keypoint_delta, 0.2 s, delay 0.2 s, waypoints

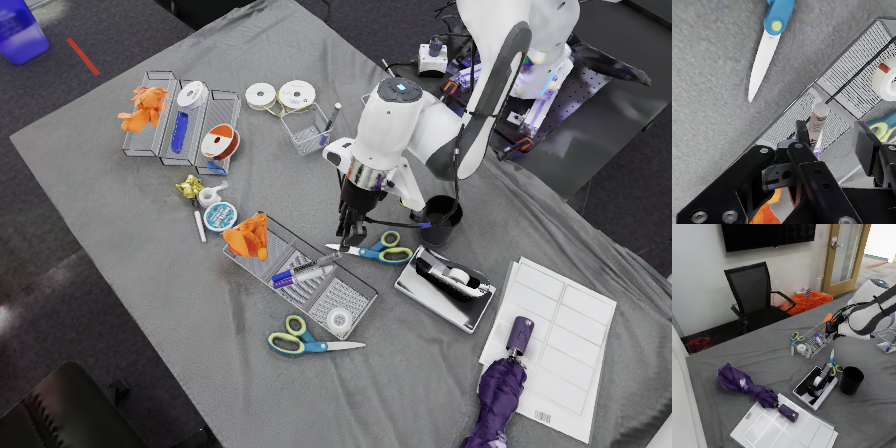R 13 831 388, -24 92 -31, 12 -29 -95, 38. Camera 950, 0 89 45, 100 0 0

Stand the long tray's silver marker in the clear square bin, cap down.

R492529490502499496501502505
